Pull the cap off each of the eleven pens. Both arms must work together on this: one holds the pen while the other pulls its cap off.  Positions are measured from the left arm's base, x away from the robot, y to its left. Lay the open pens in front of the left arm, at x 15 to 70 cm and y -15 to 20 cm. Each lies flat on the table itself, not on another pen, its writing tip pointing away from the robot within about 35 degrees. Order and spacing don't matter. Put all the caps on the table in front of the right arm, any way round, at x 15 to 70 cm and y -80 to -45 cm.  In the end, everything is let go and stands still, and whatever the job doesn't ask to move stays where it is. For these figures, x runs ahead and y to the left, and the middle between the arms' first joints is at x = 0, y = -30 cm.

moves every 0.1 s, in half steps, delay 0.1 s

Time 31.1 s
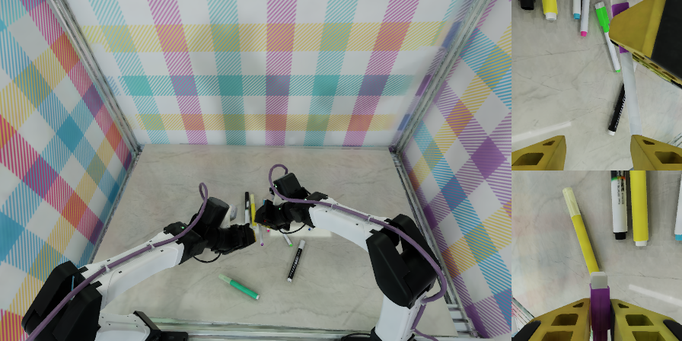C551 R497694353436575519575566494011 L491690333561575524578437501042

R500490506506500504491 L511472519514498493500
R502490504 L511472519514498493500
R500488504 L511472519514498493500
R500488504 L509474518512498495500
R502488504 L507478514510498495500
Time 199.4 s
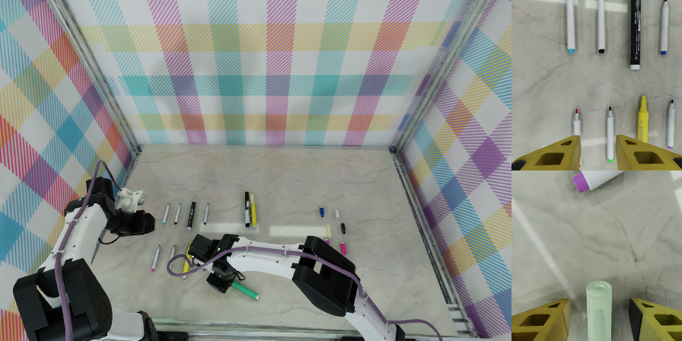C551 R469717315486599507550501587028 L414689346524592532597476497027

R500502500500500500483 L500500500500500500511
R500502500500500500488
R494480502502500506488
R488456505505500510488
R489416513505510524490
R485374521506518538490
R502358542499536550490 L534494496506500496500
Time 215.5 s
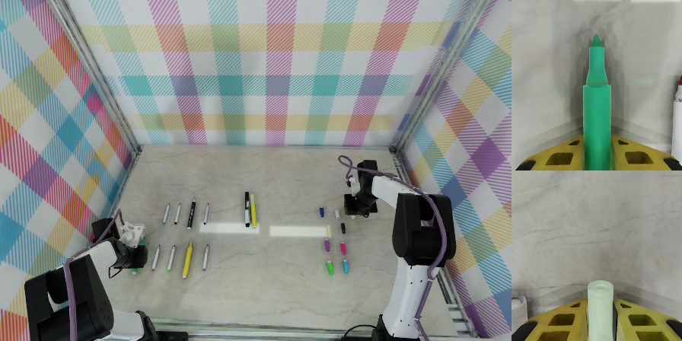C551 R582717373498598518600503496014 L400718334498594534600503497014

R503506486494500498490 L505510478494500496490
R505506486494500498490 L505508478494500496490
R503506486494500498490 L505508478494500496490
R503506486494500498490 L505508478494500496490
R503506486494500498490 L505508478494500496490
R503508486492500498490 L505508478494500496490
R503508486494500498490 L505508480494500496490
R503506488494500498490 L505506482494500496490
R503506488 L505506482494500496490
R503506488494500498490 L505506482494500496490
R503506488 L505506482494500496490
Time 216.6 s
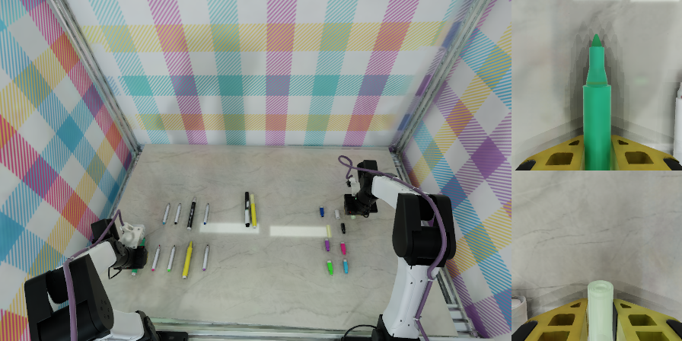C551 R582717373498598518600503496014 L400718334498594534600503497014

R503506488 L507506484494500496490
R503506490 L507506484494500496490
R506498492498502498516 L505498486496500498516
R504490494500502498516 L503490490500500500516
R506460502508502498514 L496458502512500507514
R506430508516502497500 L491426517527502513500
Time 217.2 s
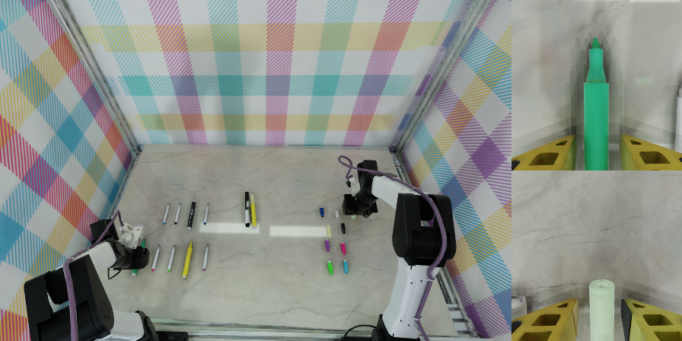C551 R582717372498598518600503496027 L399718334498594535600503497028

R484390501512502505500 L512390533541500516500
R464350494511502513500 L536374540547500516500
R422348472497500526500 L596406539536498500500
R387362454488500537500 L642446537521496485500
R364394433478498541500 L664486529503492474500
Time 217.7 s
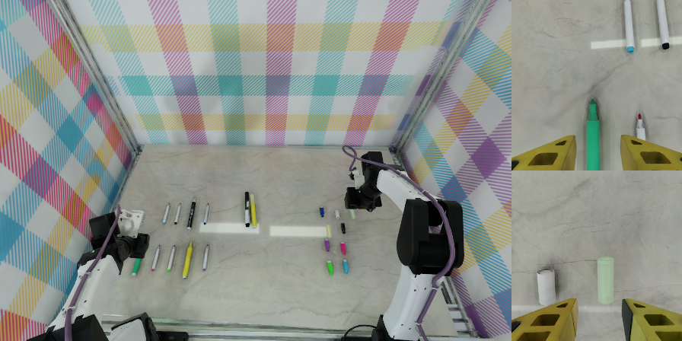C551 R581705372497598520600504495028 L403698341490580559599515496029

R361416417470498544500 L660502526494484470500
R384426426480502535500 L650500530491478472500
R405424441493506528500 L646486542493474474500
R434428461503506520500 L647472552495474478500
R458442472503506516500 L649470550495474480500
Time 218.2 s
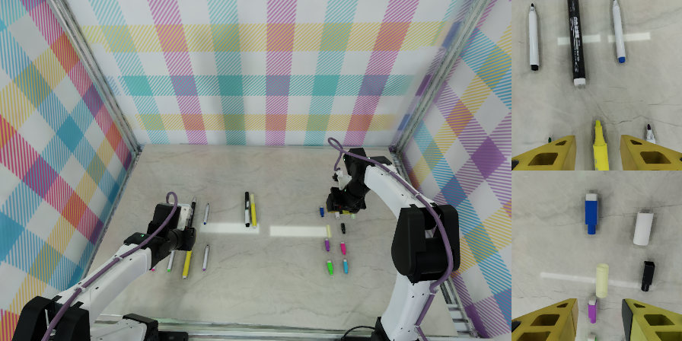C551 R560695361479597507598521497028 L443699346507584554599499489029

R475458479501506512500 L649478546493476484500
R481470481499504510500 L648482540491478486500
R483470483499504510500 L646490538489480491500
R483470483499502510500 L646494536488480495500
R483470483499502510500 L620518526486482501500
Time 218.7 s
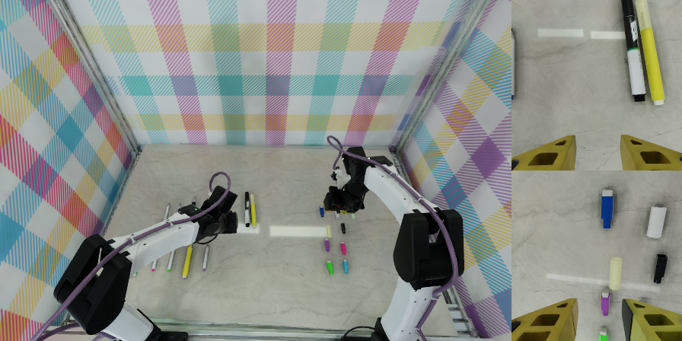C551 R558693361477597508597523496028 L476697355512587549599490494029

R483470483498502508500 L593542513482484507500
R483470485498502508500 L540564498481486513500
R483470485500502508500 L507572490481488517500
R483470485500502508500 L493546488487492515500
R483470487500502508500 L496518494495494510500
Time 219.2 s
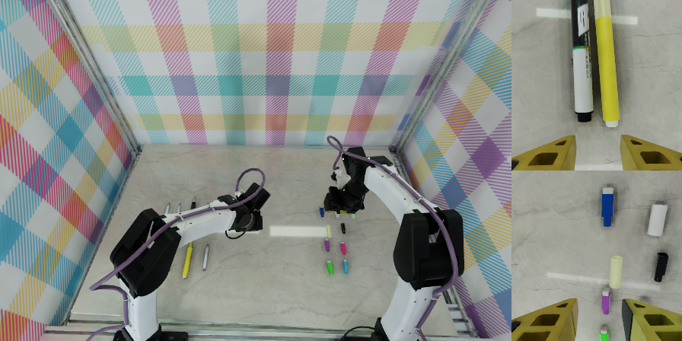C551 R558693360477597508597524496028 L490708358507592539600493500029

R483470487500502508500 L502498500500494506500
R483470487500502508500 L504492504502496504500
R483470487500502508500 L506492504
R483470487500502508500 L506494502
R485470487500502508500 L506492504
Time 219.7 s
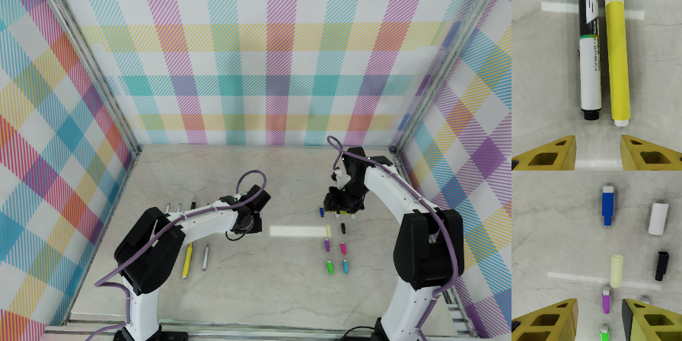C551 R557692360476597507597524495028 L489710357504593537600495501029

R487472491502500506500 L506494502
R492480496 L504494502
R494490500 L504494502
R494492500 L504494502
R496492502 L504494502
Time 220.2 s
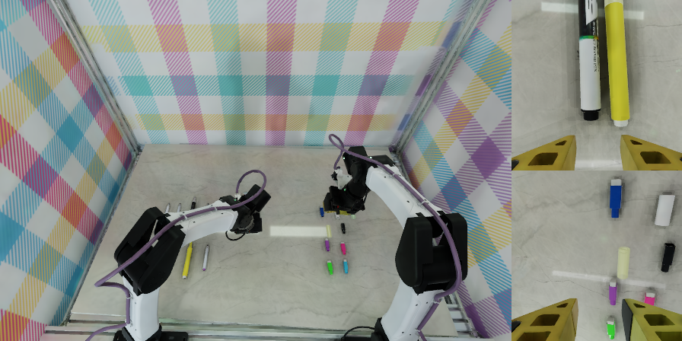C551 R556690358474596507596526495028 L489710357505593537600495501029

R496492502 L504494502
R496492502 L504494502
R496492502 L506496502
R496492502 L504502498
R496492502 L500506496
R496492502 L498506496
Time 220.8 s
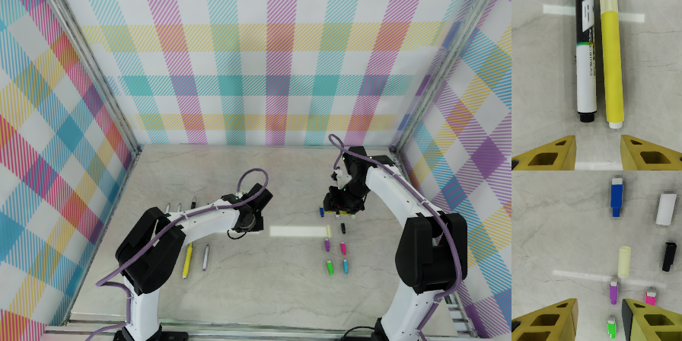C551 R556690358474596507596527495028 L490708358504592539600495502029

R498492504 L498506498
R500494504 L500504498
R500494504 L500504498
R500496504 L500504498
R500496504 L500504498
R500496504 L500504498
R500496504 L500504498
R500496504
R500496504
R500496504 L500510498498500502472
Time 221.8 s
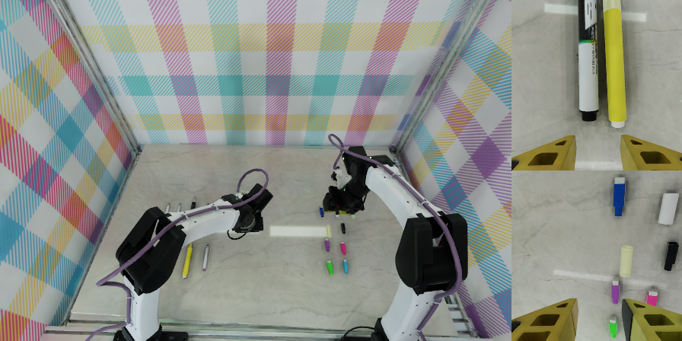C551 R555689358473596507596527495028 L490708358503592538600496502029

R500496504 L500516498498500502472
R500498504 L498518500496500502489
R500498504 L500518498
L500516498496502502500
L500514498
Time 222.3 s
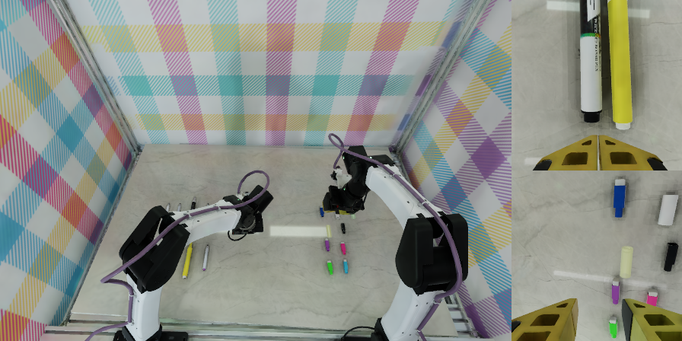C551 R555689358473596507596527495028 L490711357501593537600498502000

L500518498496502502500
L500518498
L500518498496502502500
L500518498496502502500
L498518498
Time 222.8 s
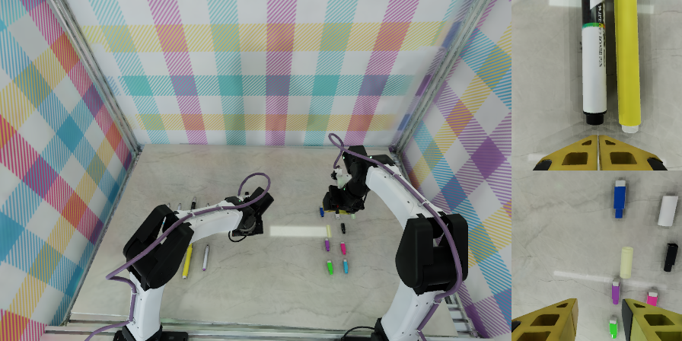C551 R555689358473596508596527495028 L489714356499594534600500502000

L500516498496502502500
L500516498
L498520498496502502500
L498518498
L498520498496502502500
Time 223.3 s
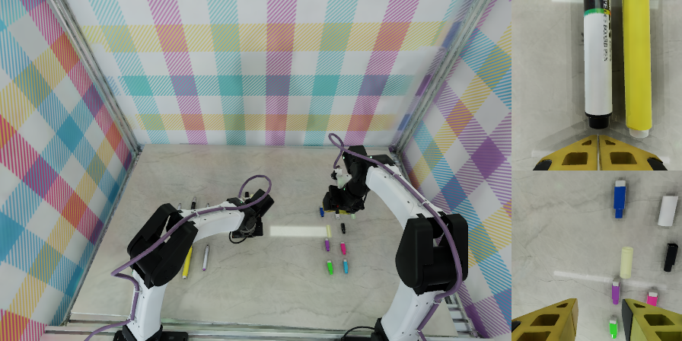C551 R555689358473596508596527495028 L488717356497595532600502502000

L498520498496502502500
L500500500500500500500
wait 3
L500500506
L499502512
L499504520
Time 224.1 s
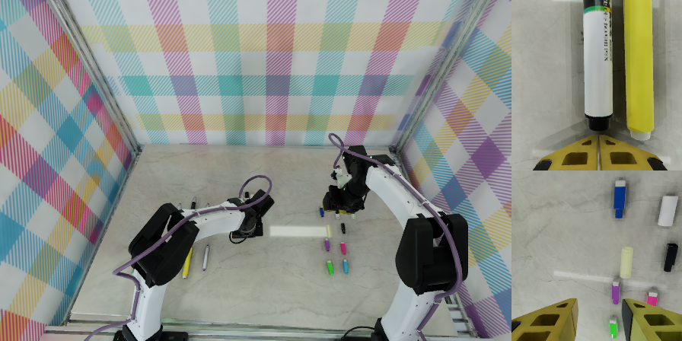C551 R555689358473596508596527495028 L489717356497595532600502502000

L497508526
L498512532
L494514538
L490518531
L485520527
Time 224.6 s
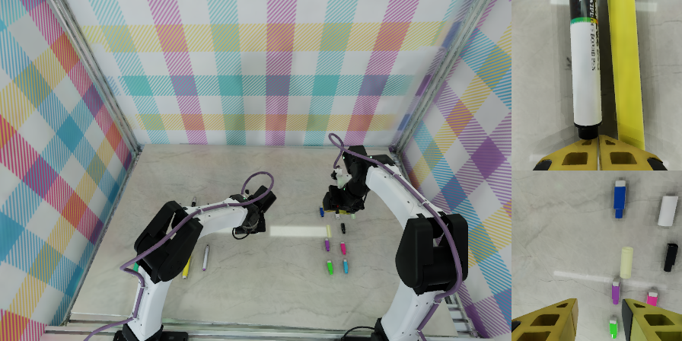C551 R555689358473596508596527495028 L491718360498594534600501502000

L485524523
L487526527
L485526523
L485530521
L485528519494502502500
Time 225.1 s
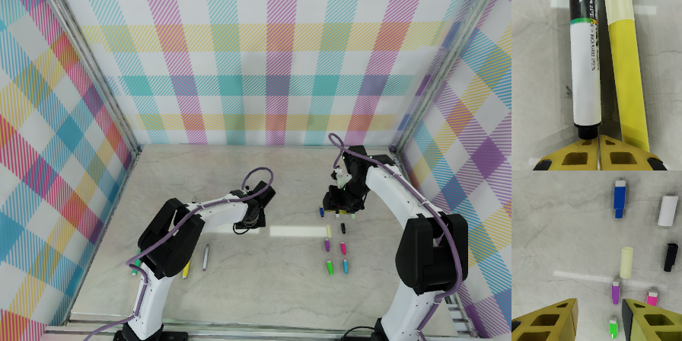C551 R555689358473596508596527495028 L491718365498594535600501502000

L485524521494502502500
L485520517494502502500
L482522509494500502500
L482524503492500502500
L484528501492502502500
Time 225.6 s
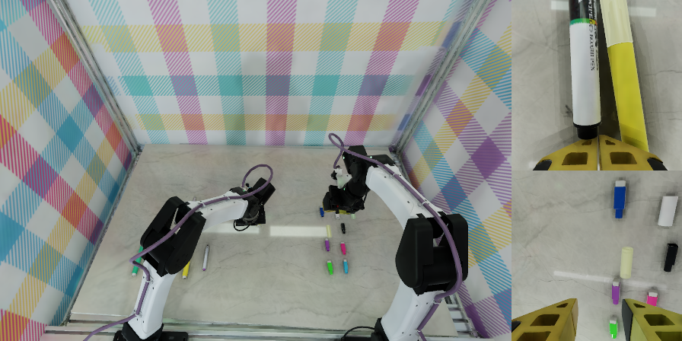C551 R555689358473596508596527495028 L491718367498594535600501502000

L484528501492502502500
L500500500500500500500
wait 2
L494502502
L494502502
L496502502
L496502502
L496502502
L496502502
L496502502
hold
L500494502502500500514
L502486504502500498509
L504464508508500494506
L507442512512500491500
L511428513513500489500
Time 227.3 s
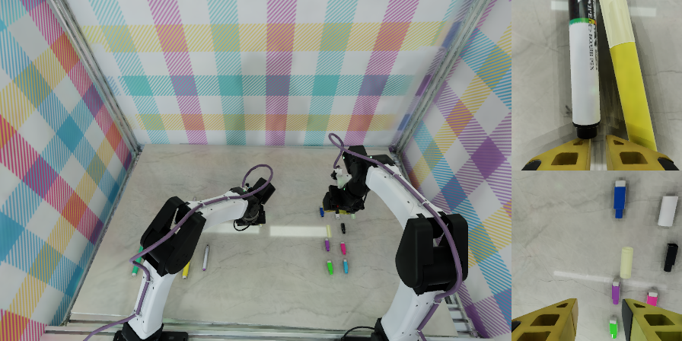C551 R555689358473596508596527495028 L491717368498594535600502502009

L513414515515500485500
L526414509511496485500
L538424502507492488500
L532450498504490492500
L520480491498492496500
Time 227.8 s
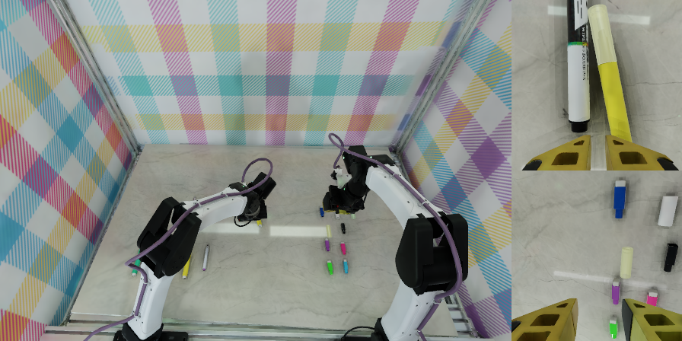C551 R555689358473596508596527495029 L494710370501592539600497505009

L507498486496496500500
L499502490
L502500494
L504500496
L504500496
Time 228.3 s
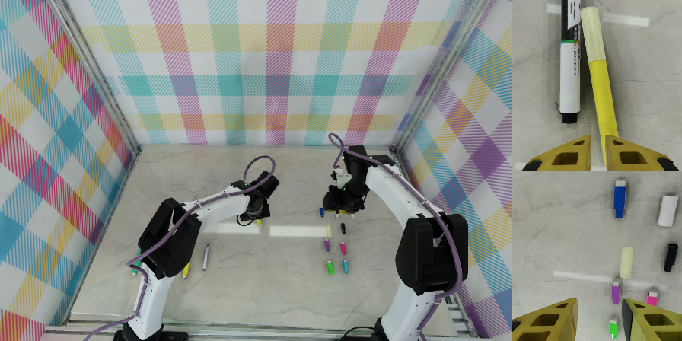C551 R555689358473596508596527495029 L495709369501593538600496507009

L504500496
L504500496
L504498496
L504500496
L504500496
L504500496
L504500496
L504500496
L504500496
L504500496
L504500498
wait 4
L504500504496494498529
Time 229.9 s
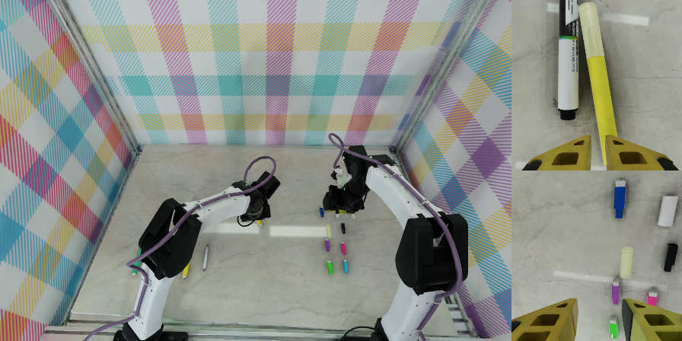C551 R555689358473596508596527495029 L495709368501593537600497507009

L508502506494488496529
L512504505492484494517
L510508501490482495500
L510512497488482495500
L510516495486480495500
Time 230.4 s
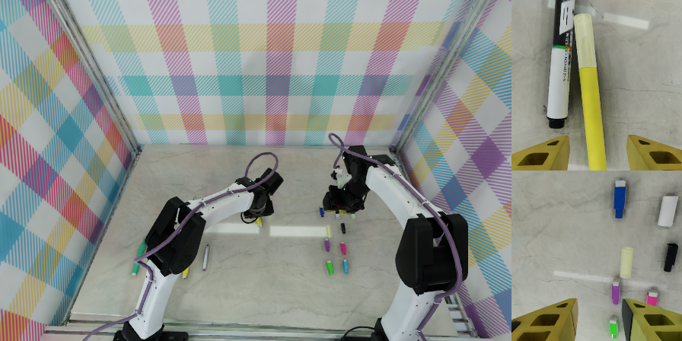C551 R555689358473596508596527495029 L498709371500593536599494515037

L508516492488486495500
L503518488488492497500
L499520484490496499500
L501520488490498499500
L501522490492500498500
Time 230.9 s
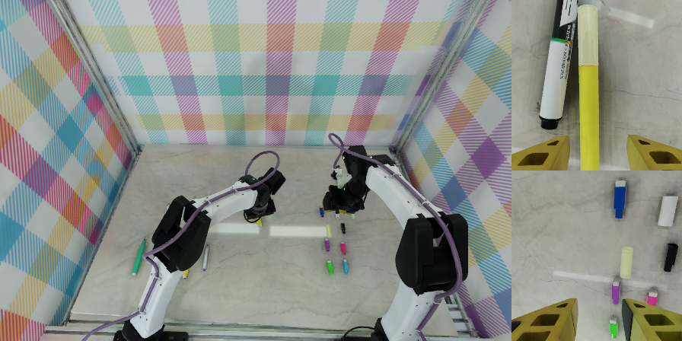C551 R555689358473596508596527495029 L498711371498595533597494523037

L501524490492500500500
L501522490492500500500
L499522490492500500500
L499522490492500500500
L499518490492502500500
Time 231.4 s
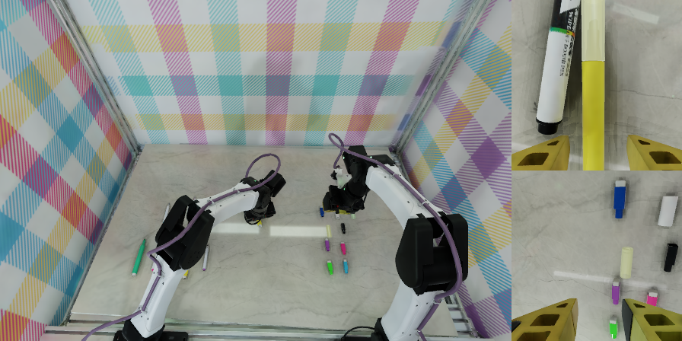C551 R555689358473596508596527495029 L498714370496595530597496523037

L499520490492502500500
L499522490492502500500
L499522490492502500500
L499522490492502500500
L499522488492502500500
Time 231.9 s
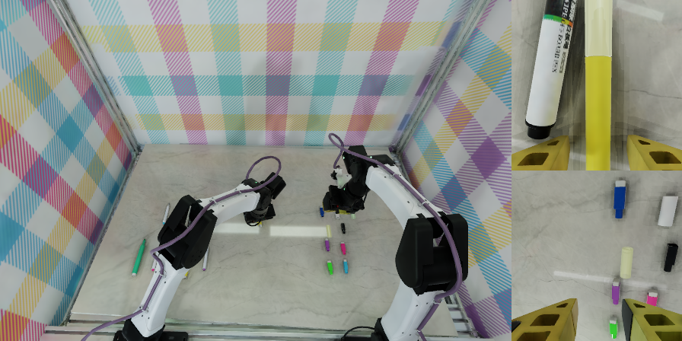C551 R555689358473596508596527495029 L497717369495596528597499523037

L499526488492502500500
L497532486490502503500
L497538486488502503500
L500500500500500500500
hold
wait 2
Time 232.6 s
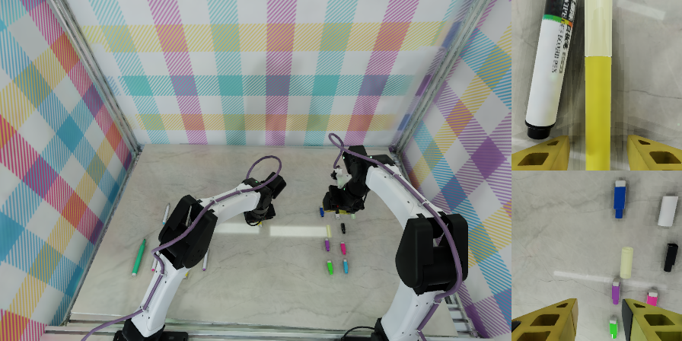C551 R555689358473596508596527495029 L498717369494596528597499523037

R500500500500502500515 L500502498500500500463
R500500500500502500515 L498504498498500500463
R500500500500500500508 L498504496498500500484
L498504498498500500488
R472492497500500508500 L502480502504500496488
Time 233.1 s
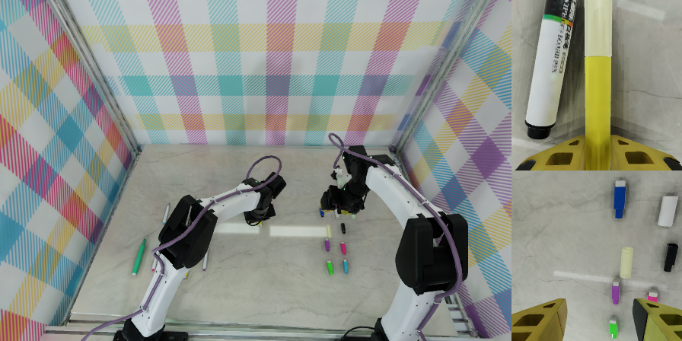C551 R555689358473596508596527495043 L498717369494596528597499523014

R444484497503500516500 L506456508508500494487
R398470495506498530500 L510408499515504475490
R363458493506496542500 L516360491522508459490
R347448494509496550500 L515340449523516439490
R343438494509498554500 L522336425524522421490
R343436494507500554500 L520368393520530415490
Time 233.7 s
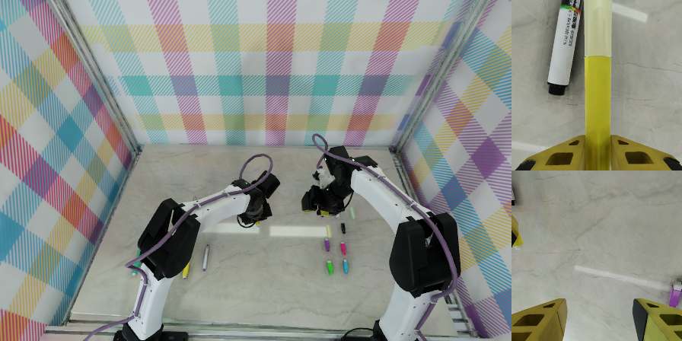C551 R536686357458591506591542499043 L496705362507595532597485521014

R341438492505500556500 L528398380517536413490
R356464496499500548500 L534424386516538417490
R372488499492500542500 L538432394516538421490
R406518501485502527500 L545456434511532437490
R430548504481502515500 L544478466504526454490
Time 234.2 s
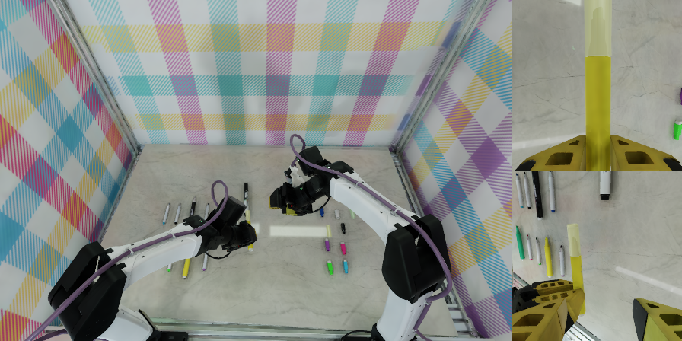C551 R509679355437577506577564501043 L492696337547583530586449508014

R458544504484502509500 L542478494504518468490
R472520505492502508500 L532480500507512476490
R480496507500500508500 L522482501507510482490
R482492505502500508500 L516484501505508486490
R484494505502498508500 L512484501505506488490
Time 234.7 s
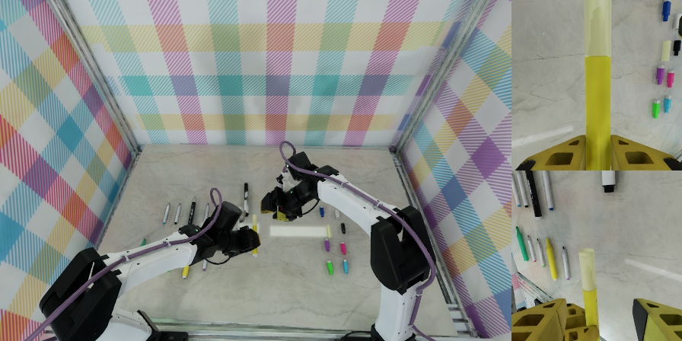C551 R504686355435576501576565493043 L496695334558577527579439502014

R484494505502498508500 L512486501505506488490
R484494503502498508500 L512486503505506488490
R486494503502498508500 L512486503505506488490
R486494503502498508500 L512486501505506488490
R486494501502498506500 L512486501505506488490
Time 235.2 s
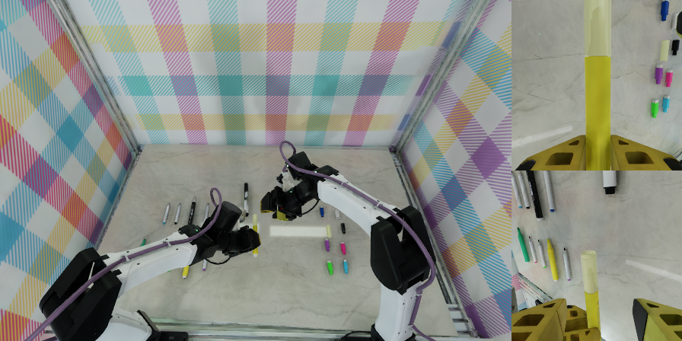C551 R504686356435576501576565493043 L496695334559576526579439502014

R486494501502498506500 L510486501505506490490
R486494501500498506500 L510488501503506490490
R486494501502498506500 L510488501503506490490
R486494501502498506500 L510488501503506490490
R486494501502496506500 L510486501505506490490
R486494501502496506500 L510486501503506490490
R486494501502496506500 L510488501505506490490
R486494501502498506500 L510488501506506492490
R486494501502498506500 L508490502506506492490
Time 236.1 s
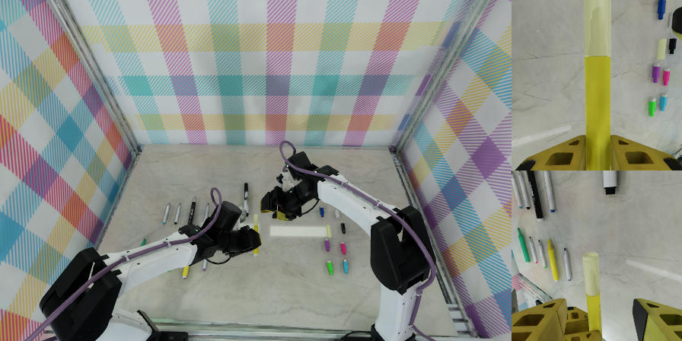C551 R504686356435576501576565493043 L497695334560576526578438501014

R488494501502498506500 L508490502506504492490
R490496503500498506500 L508490502506504492490
R490496503500498506500 L506490502504504492490
R490496503500498506500 L506490502504504494490
R490496503 L506490502504504494490
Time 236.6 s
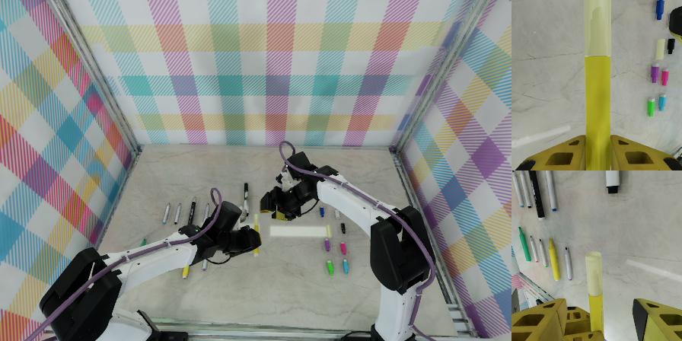C551 R504685355435576501575565494043 L497695334560575526578437501014

R492496502 L506490502504504494490
R478516503500498502500 L502496500502502496490
R466538502498498500500 L500502498500500500490
R450554503498496500500
R444564505
R454556510
R463542514
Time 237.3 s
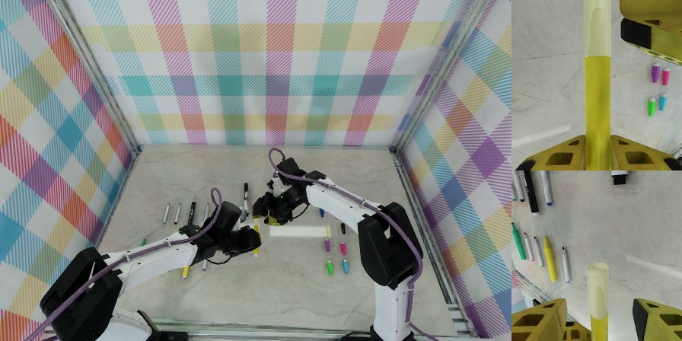C551 R498691354435576497576565494043 L497695334560575526578437501014

R479526515
R489518515
R497516510
R498516508
R498518506
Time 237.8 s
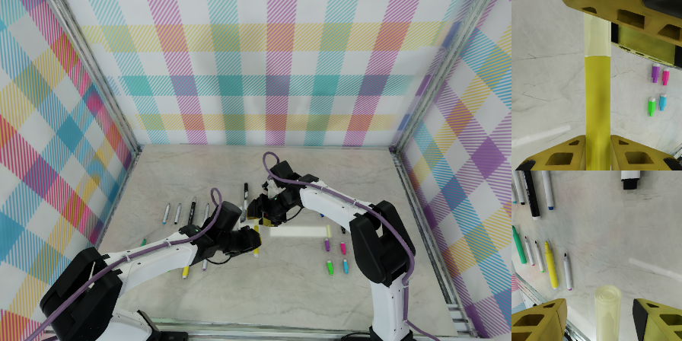C551 R493694355434575498575566495043 L497695334560575526578437501014

R500518506
R500518506
R500518506 L500496502
R500518506 L500496502
R500518506 L500496502
R500518506 L502496502
R500518506 L502494502
R500516504 L502494502
R500510502 L502494502
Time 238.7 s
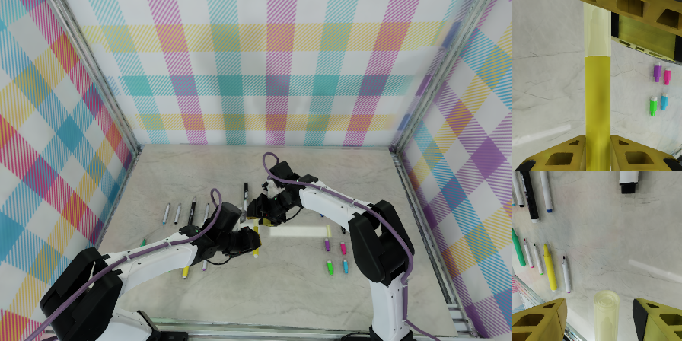C551 R493695356434575499575566495043 L497695334560576525578438502014

R500506500 L502494502
R500504498 L502494502
R500504496 L502494502
R502504496 L502494502
R502506496 L502496502
R502506496 L502496502
R502504496 L502496502
R502506496 L502496502
R502506496 L502496502
R502506496 L502496502
R502506496 L502496502
R502506496498498500460 L502496502
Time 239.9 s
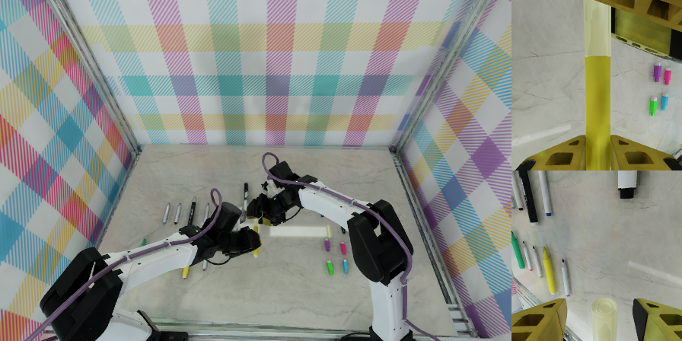C551 R493696357434575500575566495043 L497695334560576525578438502014

R502506496498498500460 L502496502
R502504496498498500479 L500496502
R500502494496498500488 L502496502
R502502494496498500488 L502496502
R502502494496498500488 L502496500
R500502494 L502496500
R500502494 L502496500
R502498508502500502490 L501502488496504500490
R505496522508504502490 L503508478492508500490
R508490540514506501490 L502514462486510501490
R509484558522510503490 L499522446478514503490
R512474575530512502490 L498528428472518503490
R515466595538516504490 L497536410464522506490
R520456615546520504490 L494542390456526506490
R525448635554524505490 L493548372450530507490
R579452622550522493490 L445544403455528516490
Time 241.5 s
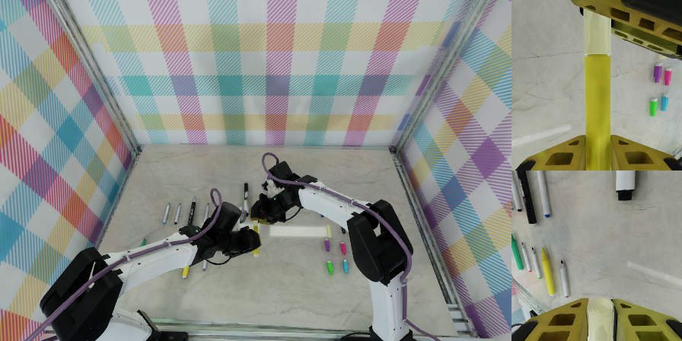C551 R493696357435576500575565495013 L497695334560576526578438502014

R630458607545520480490 L394544434459526526490
R674464579534516470490 L348540468466520536490
R683470514514504463490 L327524521486510539490
R674474463500494460490 L336506537498512536490
R673482439492490458490 L346492546504518534490
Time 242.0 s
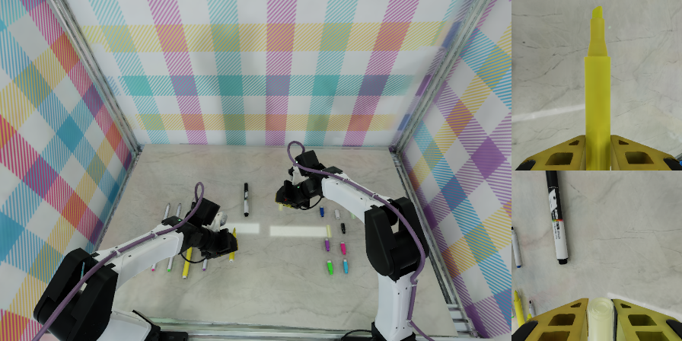C551 R515696373445581520582557494013 L478702332550586512586449507014

R676492429486490457490 L345494552506518536490
R684498428484490455490 L341502553502516538490
R684498426481490453490 L340512549498514540490
R680496424479488453490 L342518546496514540490
R680496420480488455490 L344514546496514538490
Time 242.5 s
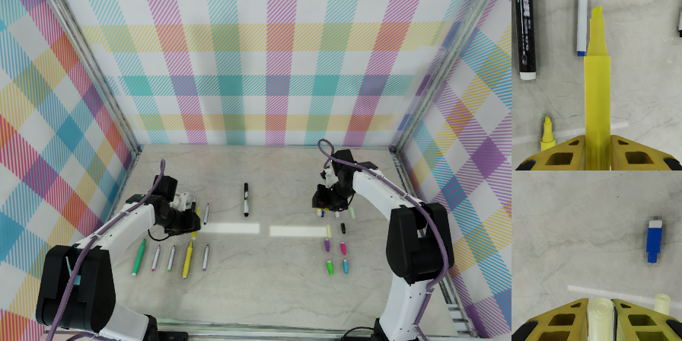C551 R547698368466593516593535492013 L448698349533592522594465502014

R680496420480490455490 L345512552498512538490
R656514424480490457490 L347514554498512536490
R633530431480488459490 L347516554498510536490
R581546444484488471490 L366538547496510532490
R544558462489490483490 L382558540496510530490
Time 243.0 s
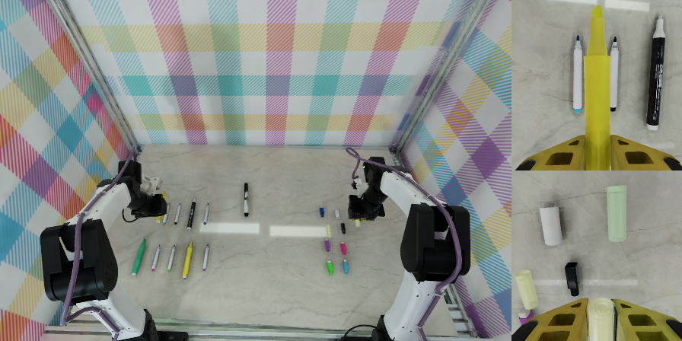C551 R580705358492600504599508491013 L413698366510595530599489500014

R523554479495492490490 L429582520493510522490
R518546491498496494490 L462592510495508514490
R514534493498496494490 L484578503496506508490
R514524491 L494572492494504504490
R511520487 L495560490492502502490
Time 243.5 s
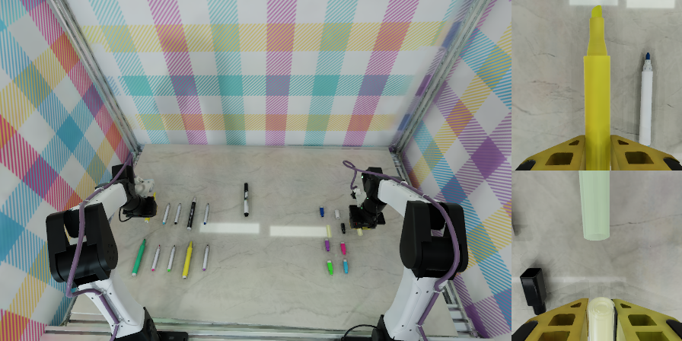C551 R582714356496600502600504494013 L402708371500595531600500497014

R509518483 L497552488492502500490
R509518481494498498490 L499548486490502501490
R509518479494498498490 L499550482488502499490
R509514481494498498490 L501550478488502499490
R509510481494498498490 L501552476486502499490
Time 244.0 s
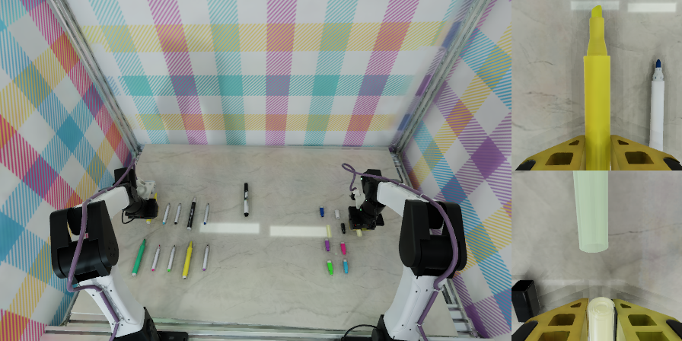C551 R583716356497600503600503494013 L402713373500594534600501497014

R509506481492498498490 L501546476486500499490
R509506479492498498490 L501542478486500499490
R509506479492498498490 L501536476486500499490
R509504479492498498490 L501536476486500499490
R509502479492498498490 L501536474486500499490
